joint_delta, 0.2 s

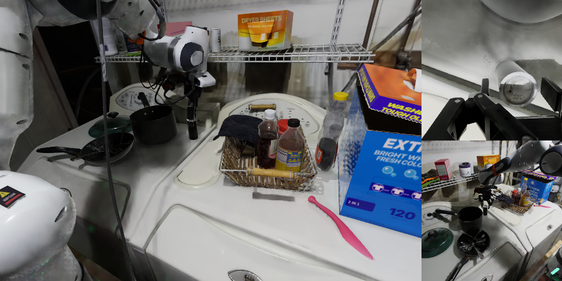R joints 11 26 -4 -100 13 123 66, 639 115 73, -7 16 -99, 91 42 1, 61. Camera -17 -358 452, 74 44 -51, 47 -88 -7

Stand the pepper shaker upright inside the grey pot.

R500501501502499495501497
